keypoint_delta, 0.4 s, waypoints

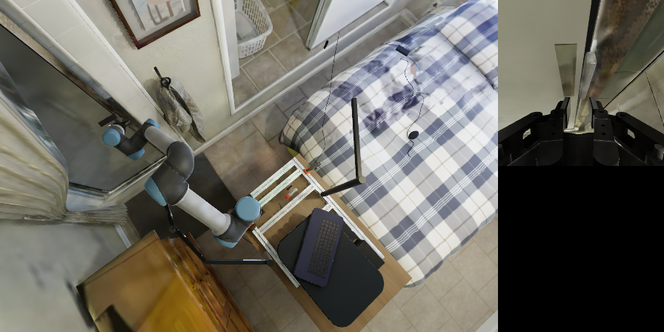R -727 1306 544, -28 78 56, 85 -6 52, 24. Camera 1544, 0 97 23, 100 0 0

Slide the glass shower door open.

R498502507501501500501501500
